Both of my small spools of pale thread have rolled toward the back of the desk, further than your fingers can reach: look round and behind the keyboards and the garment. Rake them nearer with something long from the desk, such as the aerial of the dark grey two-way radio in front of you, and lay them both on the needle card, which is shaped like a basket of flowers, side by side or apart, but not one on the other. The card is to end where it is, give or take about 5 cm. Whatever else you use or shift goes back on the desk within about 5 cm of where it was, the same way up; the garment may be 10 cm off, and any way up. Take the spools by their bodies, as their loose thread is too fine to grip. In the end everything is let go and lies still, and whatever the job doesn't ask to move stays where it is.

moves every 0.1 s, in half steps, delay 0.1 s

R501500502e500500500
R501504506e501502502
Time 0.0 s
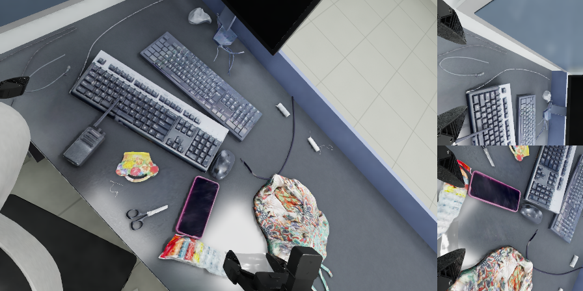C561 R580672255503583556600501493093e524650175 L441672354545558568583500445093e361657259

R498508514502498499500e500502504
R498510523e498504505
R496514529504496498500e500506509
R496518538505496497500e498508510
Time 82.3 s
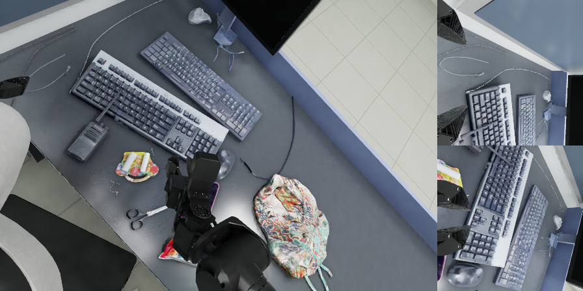C561 R539676310506566575600500492023e574596193 L441672354545558568583500445092e361657259

done
